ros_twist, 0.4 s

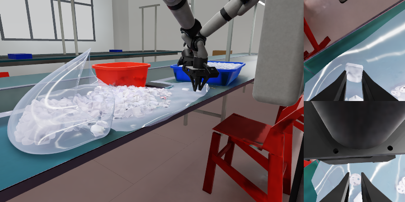R 346 -208 68, -51 37 -78, 58 81 1, 16. L 306 -175 27, 7 -5 -100, 53 85 0, 21. Camera -100 601 213, 62 -73 -27, -76 -65 0

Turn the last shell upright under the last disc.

right_twist: {linear: {x: 0.000, y: 0.000, z: 0.000}, angular: {x: 0.00, y: 0.00, z: 0.00}}
right_gripper: {position: 0.010}
left_twist: {linear: {x: 0.000, y: 0.002, z: 0.000}, angular: {x: 0.00, y: 0.00, z: -0.01}}
left_gripper: {position: 0.011}
